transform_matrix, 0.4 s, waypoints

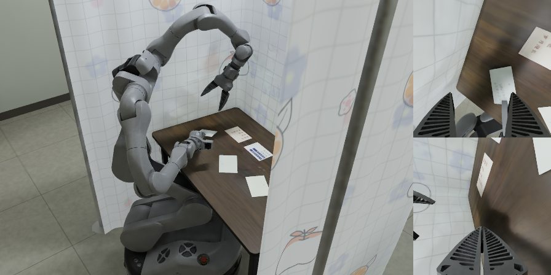R 238 218 64, 16 92 -36, -5 -36 -93, 1. L 268 344 203, -49 -4 -87, 79 -44 -43, 118. Camera 433 -1490 1227, -9 82 -56, 99 10 0
right matrix: 0.987 -0.049 0.156 0.238 -0.163 -0.361 0.918 0.218 0.011 -0.931 -0.364 0.064; gripper: 0.001
left matrix: 0.362 0.791 -0.494 0.268 0.898 -0.437 -0.042 0.344 -0.249 -0.428 -0.869 0.203; gripper: 0.118

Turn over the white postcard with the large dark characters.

right matrix: 0.985 -0.051 0.163 0.241 -0.170 -0.356 0.919 0.218 0.011 -0.933 -0.359 0.062; gripper: 0.000
left matrix: 0.361 0.791 -0.493 0.268 0.898 -0.437 -0.043 0.344 -0.250 -0.428 -0.869 0.203; gripper: 0.119
